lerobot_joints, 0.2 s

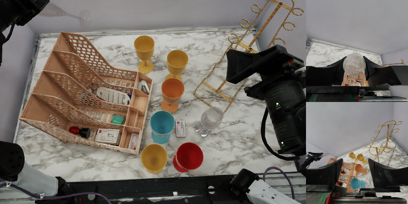R joints 40 49 78 -31 41 29, 252 -224 454, 100 -2 -5, -4 -88 -47, 87. L joints 8 102 108 -20 19 -29, 535 314 383, 95 -18 -23, -3 -85 53, 56. Camera 17 -9 797, 40 -1 -92, -5 -100 -1
{"right_j1.pos": 39.9, "right_j2.pos": 48.6, "right_j3.pos": 77.5, "right_j4.pos": -31.1, "right_j5.pos": 41.2, "right_j6.pos": 29.0, "right_grip.pos": 100, "left_j1.pos": 8.3, "left_j2.pos": 102.3, "left_j3.pos": 108.5, "left_j4.pos": -19.8, "left_j5.pos": 19.3, "left_j6.pos": -29.2, "left_grip.pos": 64}

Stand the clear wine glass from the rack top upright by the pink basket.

{"right_j1.pos": 28.8, "right_j2.pos": 47.7, "right_j3.pos": 80.7, "right_j4.pos": -35.4, "right_j5.pos": 25.8, "right_j6.pos": 18.2, "right_grip.pos": 100, "left_j1.pos": 11.0, "left_j2.pos": 105.0, "left_j3.pos": 111.5, "left_j4.pos": -26.5, "left_j5.pos": 18.6, "left_j6.pos": -17.4, "left_grip.pos": 17}
